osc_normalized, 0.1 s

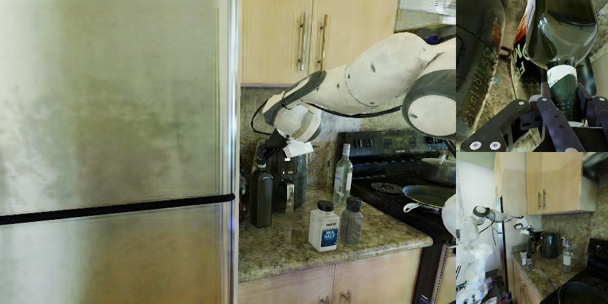R 669 183 283, 60 20 -77, -30 95 2, 30. Camera -167 661 530, 91 -36 -22, -37 -93 0

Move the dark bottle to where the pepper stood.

[-0.002, -0.003, 0.001, -0.003, 0.005, -0.006, 1.00]
